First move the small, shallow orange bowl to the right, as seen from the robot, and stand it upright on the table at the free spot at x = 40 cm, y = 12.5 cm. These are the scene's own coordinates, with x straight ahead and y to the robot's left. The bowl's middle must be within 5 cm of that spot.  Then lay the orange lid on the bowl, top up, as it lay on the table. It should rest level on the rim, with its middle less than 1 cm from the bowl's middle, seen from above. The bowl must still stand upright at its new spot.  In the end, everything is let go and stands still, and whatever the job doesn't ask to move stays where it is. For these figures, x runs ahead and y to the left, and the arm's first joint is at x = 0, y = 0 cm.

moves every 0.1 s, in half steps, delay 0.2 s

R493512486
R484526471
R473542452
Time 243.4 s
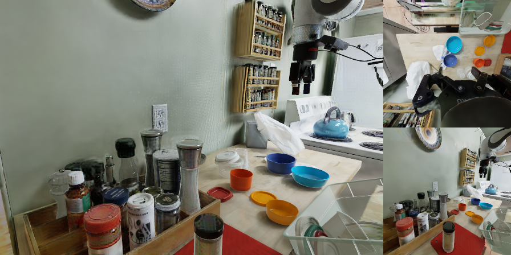C512 R595514438502600500425502433087e675429350

R461552438
R463546442
R463548438
R461550436500504506500
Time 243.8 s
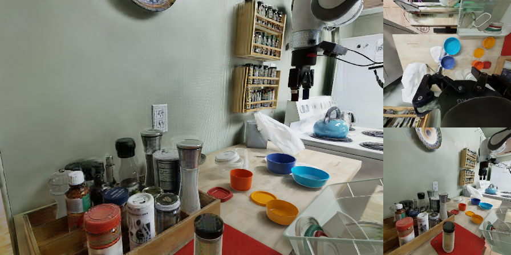C512 R591520431504600500426503432087e674429350

R460554430500504506500
R458556426
R458558424
R458558426
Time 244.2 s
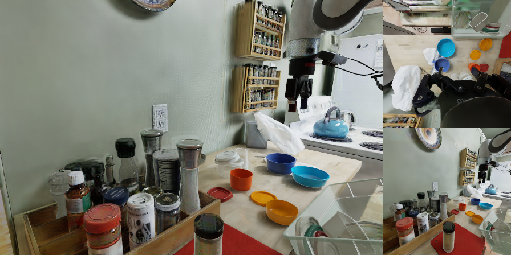C512 R586528422503600500426502432087e674429350

R458560426
R458562428
R456562427
R456564427
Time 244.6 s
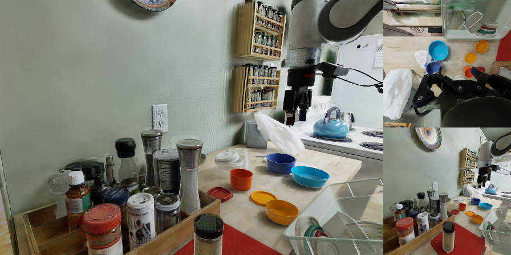C512 R580537412502600501426502432087e674428351

R456564427
R456564427
R454564427
R454564425498502502500
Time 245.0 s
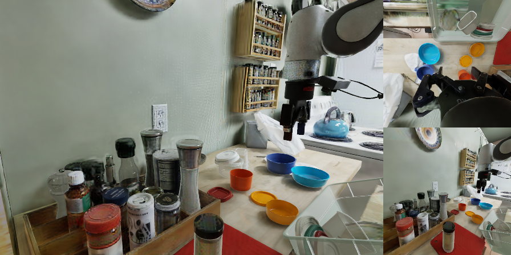C512 R575546402502600501426502432087e670427353

R454566425
R456568425
R458570428
R458570428496504502500
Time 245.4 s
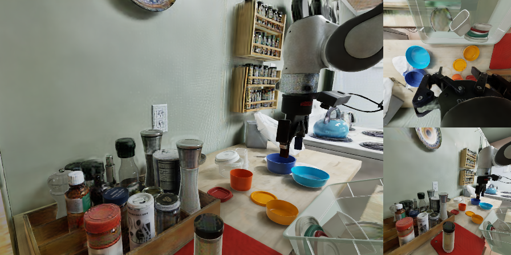C512 R568556391501600502427502432087e661426357

R460568432496504502500
R463564440496504502500
R467554450
R470546460
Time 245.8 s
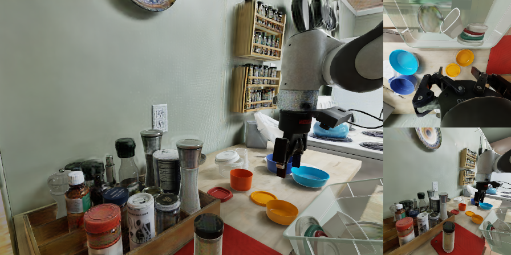C512 R564565382500600501427501432087e652425361

R475532473
R477526479
R479520483
R481518485
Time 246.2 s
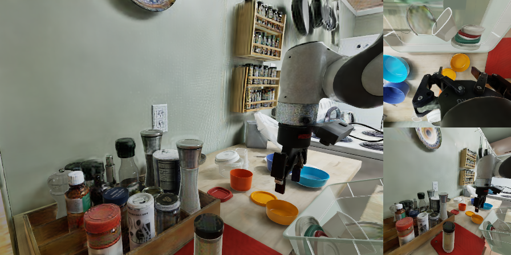C512 R562570377500600500426500432087e646425364

R481518487
R483518489
R482518491
R482518491
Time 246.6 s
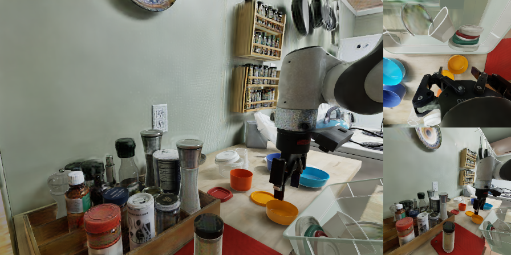C512 R560573375500600500426500432087e642426366

R484512495
R486508497
R488504501
R490500503
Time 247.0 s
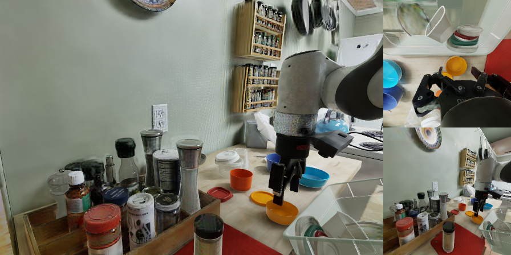C512 R560575374500600500426500432087e640426368

R490500503
R490500503
R492500504
R494500502
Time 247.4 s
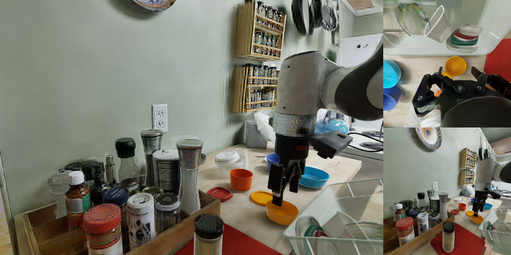C512 R559575374500600500426500432087e640426368

hold
hold
hold
hold
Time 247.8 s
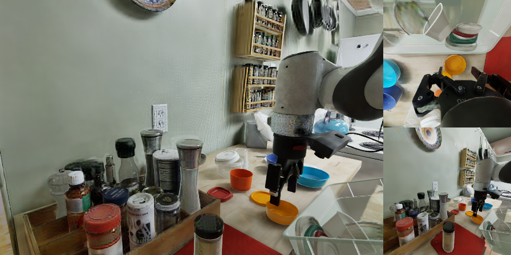C512 R558575374500600500426500433087e639426369

hold
R502512500
R502522500
R502532498
R502536498
R502534498
